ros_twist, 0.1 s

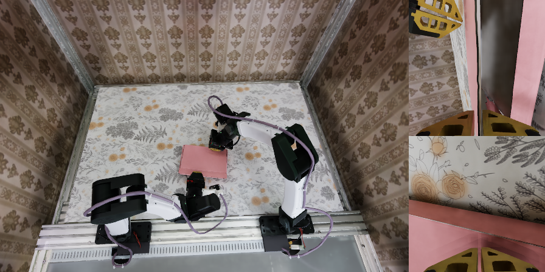R 326 -44 52, 4 41 -91, -13 -90 -41, 0. L 198 28 71, 93 -11 -35, -34 10 -93, 1. Camera -146 25 935, 52 -3 -86, -5 -100 1

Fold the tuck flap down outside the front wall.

right_twist: {linear: {x: 0.000, y: 0.000, z: 0.000}, angular: {x: 0.00, y: 0.00, z: 0.00}}
right_gripper: {position: 0.000}
left_twist: {linear: {x: 0.005, y: 0.002, z: 0.005}, angular: {x: 0.02, y: 0.34, z: 0.01}}
left_gripper: {position: 0.000}
